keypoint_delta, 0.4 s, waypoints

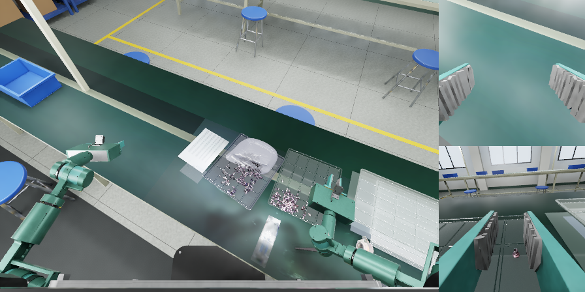R 477 790 361, 45 16 88, 88 7 -47, 27. L -456 738 502, 2 65 76, 100 -2 -1, 80. Base. Camera 843, 0 83 56, 100 0 0

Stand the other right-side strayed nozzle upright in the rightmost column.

R520424461408614457397610495 L501500501 B500500499
